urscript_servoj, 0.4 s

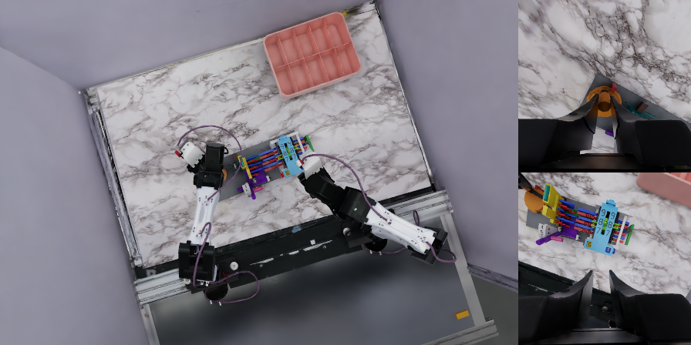R joints 45 70 69 -51 16 18, 232 -116 217, 60 24 -77, 38 -93 0, 30. L joints -23 104 73 -42 -24 -54, 368 201 69, 41 28 -87, 57 -82 0, 21. Camera 228 49 1462, 5 -1 -100, -29 -96 0
servoj([0.7938, 1.2210, 1.2054, -0.8890, 0.2716, 0.3103]) # right
rq_move(170) # right
servoj([-0.3947, 1.8184, 1.2827, -0.7281, -0.4169, -0.9389]) # left
rq_move(195) # left

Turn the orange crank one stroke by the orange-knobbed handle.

rq_move(169) # right
servoj([-0.4522, 1.8655, 1.3389, -0.7679, -0.4359, -1.0028]) # left
rq_move(206) # left
